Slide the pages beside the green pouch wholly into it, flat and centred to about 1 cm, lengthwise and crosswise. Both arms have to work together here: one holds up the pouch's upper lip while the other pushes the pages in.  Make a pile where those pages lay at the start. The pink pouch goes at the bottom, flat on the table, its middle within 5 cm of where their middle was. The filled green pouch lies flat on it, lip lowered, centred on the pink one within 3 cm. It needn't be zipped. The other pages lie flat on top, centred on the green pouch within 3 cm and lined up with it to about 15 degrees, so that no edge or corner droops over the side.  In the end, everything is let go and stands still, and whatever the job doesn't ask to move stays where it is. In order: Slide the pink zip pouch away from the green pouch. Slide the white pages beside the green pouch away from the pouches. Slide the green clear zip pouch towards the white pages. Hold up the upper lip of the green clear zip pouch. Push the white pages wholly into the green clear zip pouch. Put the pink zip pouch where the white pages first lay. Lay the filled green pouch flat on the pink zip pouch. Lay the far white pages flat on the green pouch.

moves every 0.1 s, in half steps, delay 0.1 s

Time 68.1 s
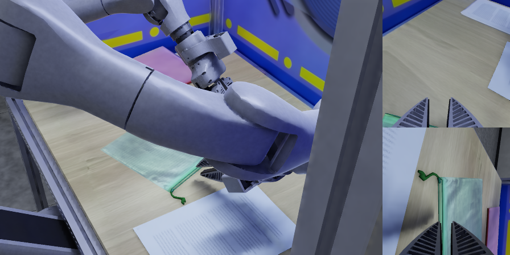C537 R497686455437558551455419536014e504599366 L526679491558572462454490412027e395612527

R500504500
hold
hold
hold
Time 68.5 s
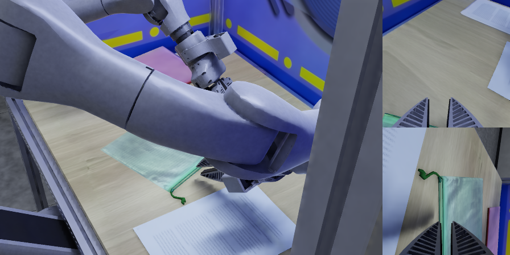C537 R497686455437558551454419536014e504599366 L526679491557572462454490412027e395612527

hold
R498506499
R496508500
R494510499
R495510497
R495512497
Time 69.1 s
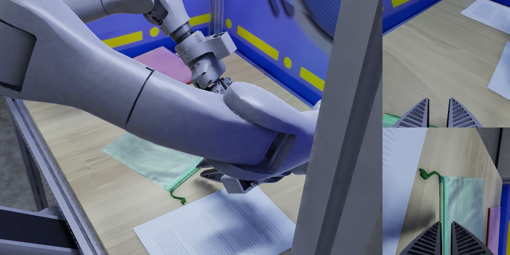C537 R497687455437558551454419536014e504599366 L526679491557572462454490412027e395612527

R495512497e504494493
R495514497e504492493
R505502507504502497500
R503498508
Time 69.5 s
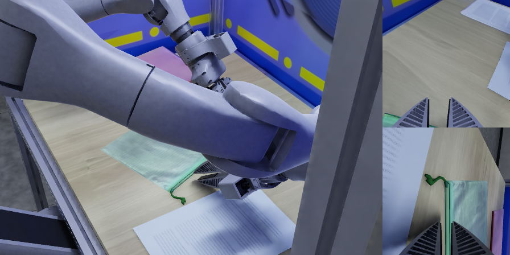C537 R496690455437558551454419536014e504599366 L526679491557572462454490412027e395612527

R500504500
R497508501
R497510501
R497506501
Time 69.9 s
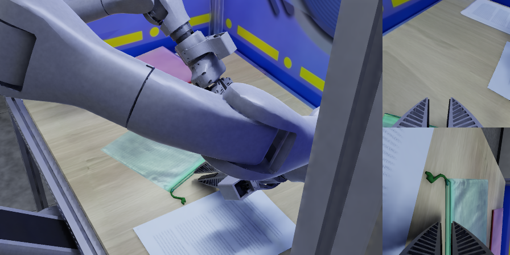C537 R496691455437558552454419536014e503599365 L526679491557572462454490412027e395612527

R496504500
R496506500
R495506502
R495506502e504494502
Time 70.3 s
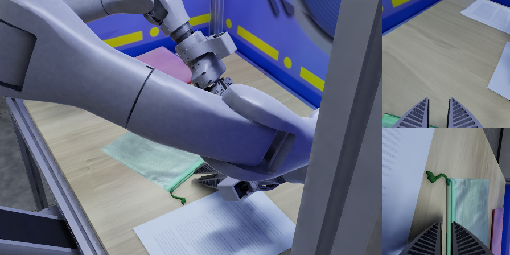C537 R496692455437558552454419536014e503599365 L526679491557572462454490412027e395612527

R495506502e504492502
R500500500500500500500
R500500500
hold
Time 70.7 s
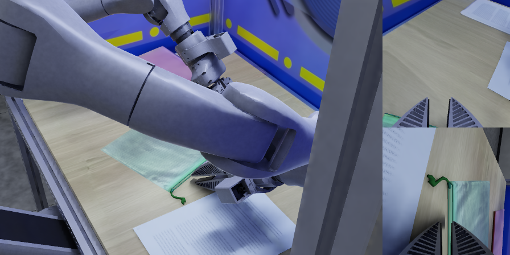C537 R494693455437558552455418536014e504599365 L526679491557572462454490412027e395612527

hold
R499500502
R496498503
R491498509
R488498512
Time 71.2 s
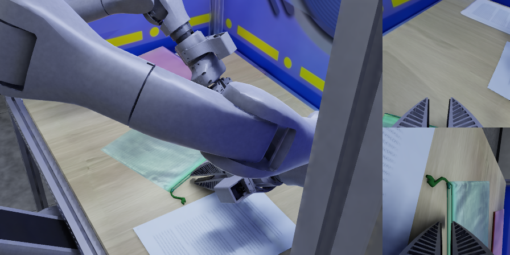C537 R494693455437558551455418536013e504599366 L526679491557572462454490412027e395612527

R489498508
R488498505
R490498506
R490498506
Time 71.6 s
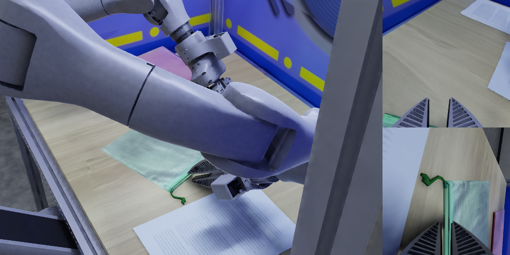C537 R492693457437558551454419536013e504599366 L526679491557572462454490412027e395612527

R491498505
R491498505499500502495
R492500503499502502495
R494500504502502501491
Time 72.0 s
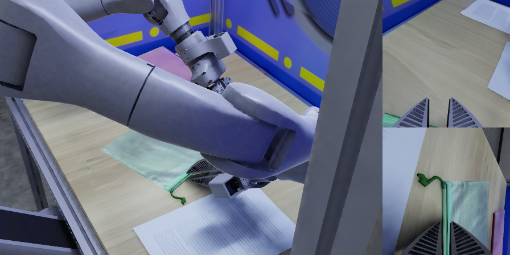C537 R491693458437558551454419536008e503599366 L526679491557572462454490412027e395612527

R496504498502500501495
hold
hold
hold
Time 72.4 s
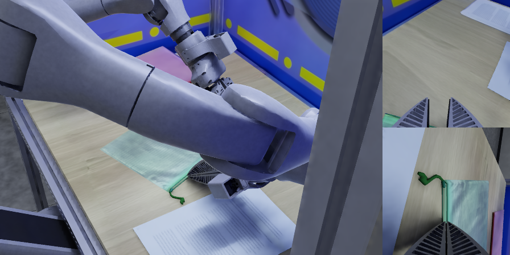C537 R491693458437558552454419536000e503600365 L526679491557572462454490412027e395612527

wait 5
R505486498500500500514
R509474495500500500511
R516474495500502500509
R521482497
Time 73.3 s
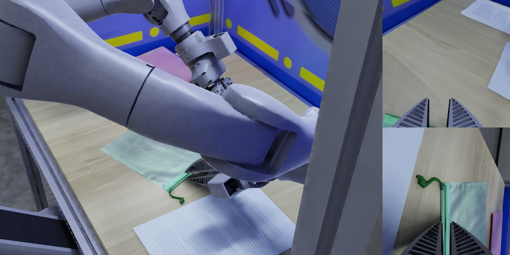C537 R491691457436558551455418536011e504599364 L526679491557572462454490412027e395612527

R519486498
R517488497
R513490495
R513492495
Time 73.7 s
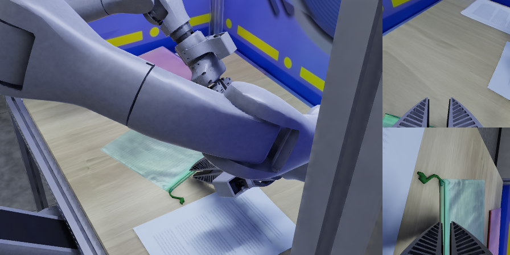C537 R493689456437557552455418536011e504598364 L526679491557572462454490412027e395612527

R513492495
R511494496
R505494498e507486504
R504494500e507486504
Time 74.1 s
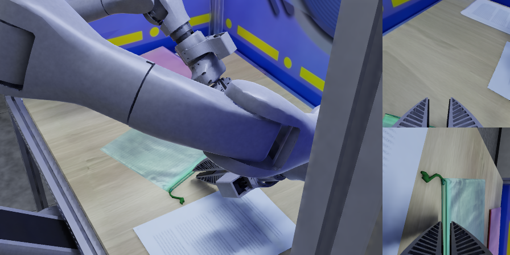C537 R495689455437558552455418536011e504597364 L526679491557572462454490412027e395612527

R509488509
R505490509
R504494506
R505494504
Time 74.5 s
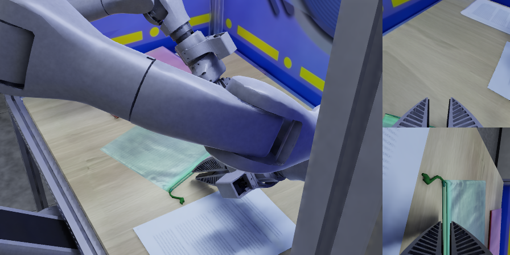C537 R495689455437558552455418536011e505596364 L526679491557572462454490412027e395612527

R505496504
R503498504
R502498501
hold
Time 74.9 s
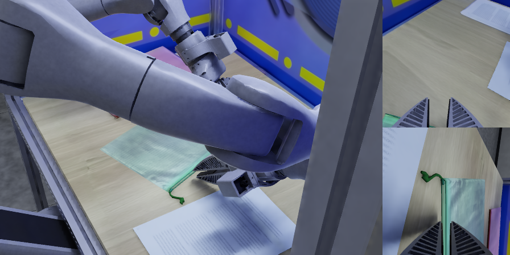C537 R495688455437558552455418536011e505596364 L526679491557572462454490412027e395612527

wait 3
R498506499
R498510499
R496512498
R493514496
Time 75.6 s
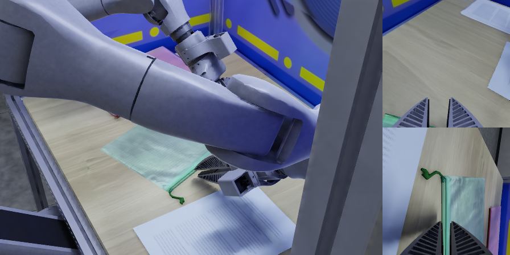C537 R496688456437558552455418536011e505596365 L526679491557572462454490412027e395612527

R492518494
R492518494
R491514496
R493512496
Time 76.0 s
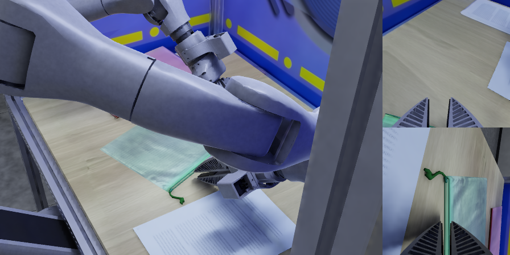C537 R496690456437558553455418536011e505597365 L526679491557572462454490412027e395612527

R492512498
R490512497
R490510497
R490510497
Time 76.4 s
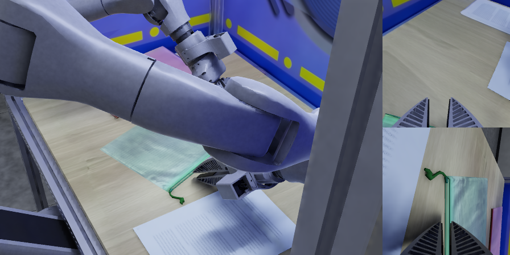C537 R495691456437558552455418536011e505597366 L526679491557572462454490412027e395612527

R488510501
R490510502
R489508504
R490508502
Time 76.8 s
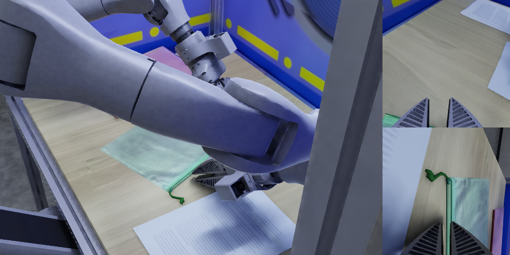C537 R494692456437558552455418536011e504598366 L526679491557572462454490412027e395612527

R490508502
R491506505
R491506505
R491506505
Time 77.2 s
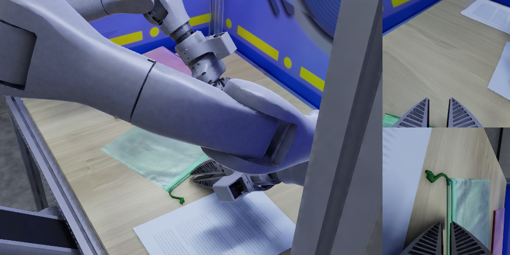C537 R493693457437558552455418536011e504598366 L526679491557572462454490412027e395612527

R491508505
R500500500
R500500500
hold
